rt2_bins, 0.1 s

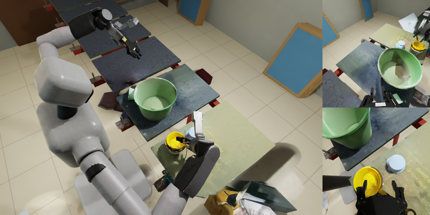R 414 -256 135, 20 55 -81, 81 -56 -18, 70. L 459 269 283, 43 -53 -73, -78 -63 0, 23. Camera 64 -540 992, 33 49 -81, 83 -56 1

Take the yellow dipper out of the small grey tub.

0 128 128 128 128 128 128 14 128 128 128 128 128 128 170
